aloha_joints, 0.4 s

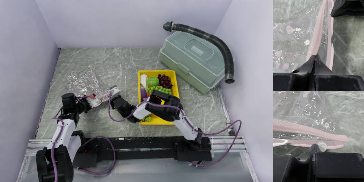R joints 66 130 61 52 29 7, 291 159 23, 78 57 -25, 59 -80 1, 0. L joints 9 47 11 -2 40 57, 250 253 69, 70 -55 -47, -72 -52 -46, 2. Camera -206 22 942, 51 -2 -86, -2 -100 1
[0.150, 0.817, 0.199, -0.037, 0.695, 0.999, 0.02, 1.159, 2.261, 1.071, 0.901, 0.500, 0.127, 0.00]

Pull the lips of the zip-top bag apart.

[0.153, 0.812, 0.194, -0.028, 0.714, 1.012, 0.00, 1.147, 2.370, 1.113, 0.989, 0.482, 0.113, 0.00]
